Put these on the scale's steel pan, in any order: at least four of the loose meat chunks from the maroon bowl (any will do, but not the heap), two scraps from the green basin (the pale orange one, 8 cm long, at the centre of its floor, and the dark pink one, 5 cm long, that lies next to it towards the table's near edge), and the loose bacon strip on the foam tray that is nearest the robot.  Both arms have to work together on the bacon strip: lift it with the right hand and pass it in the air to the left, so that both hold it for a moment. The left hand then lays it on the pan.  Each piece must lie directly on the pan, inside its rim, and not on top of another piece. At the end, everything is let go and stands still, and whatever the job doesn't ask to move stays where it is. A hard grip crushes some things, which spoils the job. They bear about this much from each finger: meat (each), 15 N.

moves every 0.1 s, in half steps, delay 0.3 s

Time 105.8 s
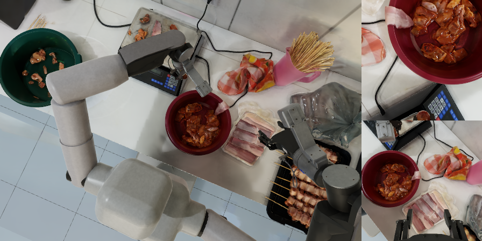C583 R569670264483585549590494542055e578649160 L504730326508600500426506433021e429644286

L474500549499460498500e483522516
L474500551499460498500e482526519
L477500547498462496500
L476500545498462496500
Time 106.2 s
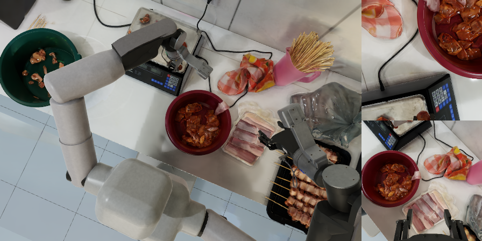C583 R569670264483585549590494542055e578649160 L499730334508600502445506417021e428645288

L474500549498460496500
L472500550499460498500
L474502549499462498500
L475506548499462498500e496526515
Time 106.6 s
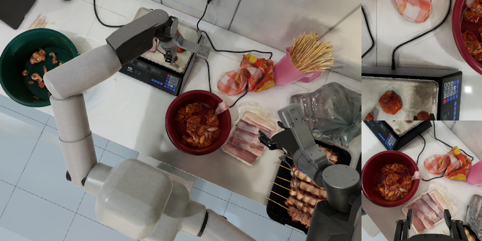C583 R569670264483585549590494542055e578649160 L494730344510599504470506405021e426649290

L480522535499472498500e492532517
L493532518498484496500
L495532509499490498500
L495526509500492500500
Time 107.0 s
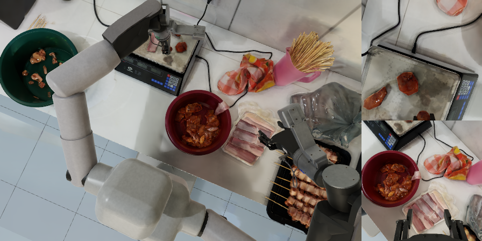C583 R569670264483585549590494542055e578649160 L489731353509599506496507400021e425653292

L497514503
L500512500
L503512501
L502516499
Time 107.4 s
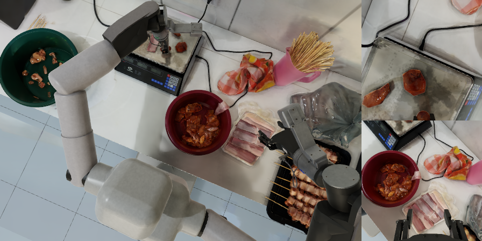C583 R569670264483585549590494542055e578649160 L487736356509599507503507400021e424657294

L499516498
L499516498e490516507
L501514497e492516506
L504510494497500499514
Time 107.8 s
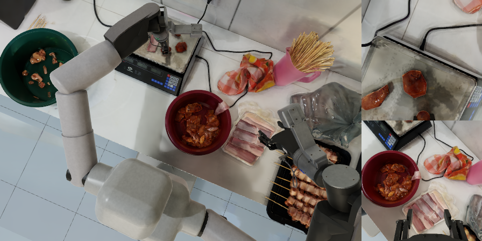C583 R569670264483585549590494542055e578649160 L488739356509599507504507400020e424658295

L503504497499500498513
L501500497500500500509
L499500498
hold
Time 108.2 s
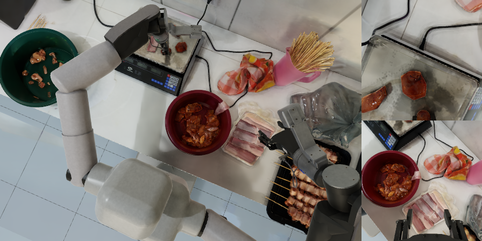C583 R569670264483585549590494542055e578649160 L488741356510599507504507400031e424660296

hold
hold
hold
hold
